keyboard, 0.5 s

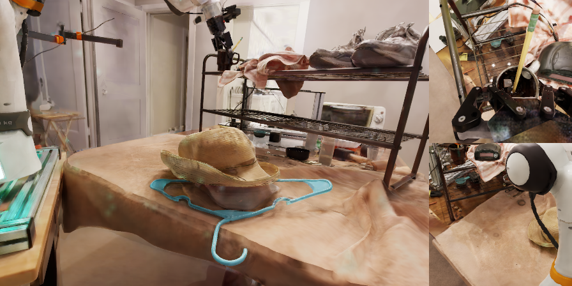R 47 -140 1101, 40 90 15, 38 -1 -92, 74. Camera 245, 2 23 97, 100 -7 0

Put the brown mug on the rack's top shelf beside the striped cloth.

> d1 f9 w1 x40
